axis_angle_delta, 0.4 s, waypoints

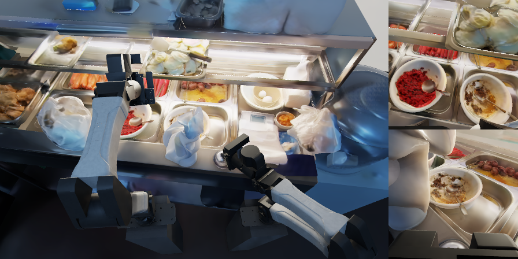R 227 -76 51, 77 50 -40, 55 -83 1, 9. L 336 224 286, 74 -1 -67, 1 -100 3, 74. Camera -164 47 842, 55 -1 -83, -4 -100 -2

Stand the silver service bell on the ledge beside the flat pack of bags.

right position: -0.1 0.1 -0.4; rotation: 0.86 0.50 0.11 0.7; gripper: 0.0
left position: 0.0 0.0 0.0
